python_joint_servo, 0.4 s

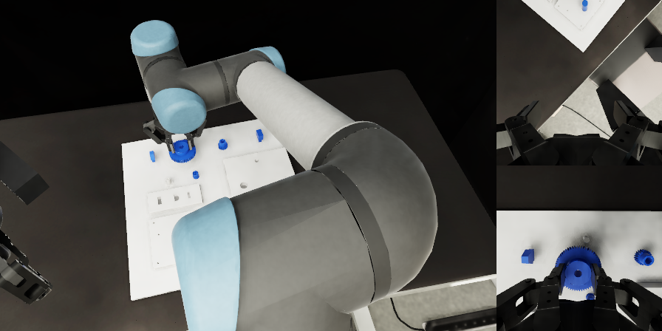R joints -163 -44 67 -113 -90 9, 699 96 59, 1 0 -100, 13 -99 0, 31. L joints -205 -117 115 -89 -89 18, 334 248 309, 3 1 -100, -68 -73 -2, 85. Camera 144 -13 756, 57 -4 -82, -9 -100 -1
right.servo_j([-2.853, -0.767, 1.171, -1.980, -1.573, 0.154])
right.gripper.move(0.031)
left.servo_j([-3.577, -2.040, 2.011, -1.559, -1.552, 0.319])
left.gripper.move(0.085)

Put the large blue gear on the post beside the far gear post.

right.servo_j([-2.853, -0.763, 1.174, -1.988, -1.573, 0.155])
right.gripper.move(0.000)
